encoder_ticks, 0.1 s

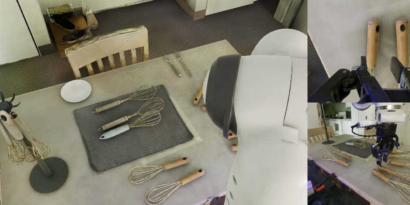R joints 0 13 -41 -143 14 153 53, 344 -330 101, -2 -3 -100, 95 -30 -1, 41. Camera -28 204 958, 59 -24 -77, -37 -93 0
2045,2196,1583,425,2210,3789,2652,41

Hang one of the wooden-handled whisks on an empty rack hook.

2044,2306,1601,503,2217,3733,2677,41
